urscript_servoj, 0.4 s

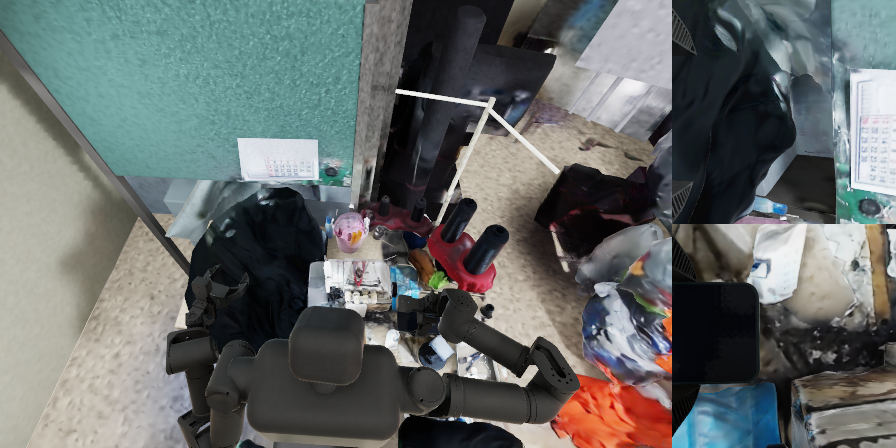R joints 88 -86 -73 -146 -15 49 60, 276 -294 24, 1 20 -98, 100 -3 0, 79. L joints 23 10 49 -159 28 61 -35, 373 343 188, 94 -24 -26, -25 -97 0, 94. Camera -129 -23 1232, 56 2 -83, 6 -100 1
servoj([1.5288, -1.5042, -1.2733, -2.5552, -0.2621, 0.8534, 1.0412]) # right
rq_move(42) # right
servoj([0.4074, 0.1662, 0.8552, -2.7804, 0.4947, 1.0660, -0.6119]) # left
rq_move(0) # left

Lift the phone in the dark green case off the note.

servoj([1.5312, -1.4893, -1.2737, -2.5368, -0.2480, 0.8248, 1.0545]) # right
rq_move(75) # right
